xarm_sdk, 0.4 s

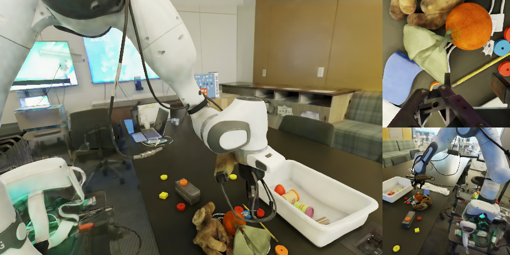R 625 -55 128, 8 1 -100, 61 79 6, 54. Camera 262 -432 552, 39 87 -30, 91 -42 -6
arm.set_servo_cartesian([624.6, -54.8, 128.3, 176.4, 3.2, 142.4])
arm.set_gripper_position(543)

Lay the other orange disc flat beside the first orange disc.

arm.set_servo_cartesian([656.8, -112.5, 84.6, 178.5, 0.5, 128.0])
arm.set_gripper_position(540)
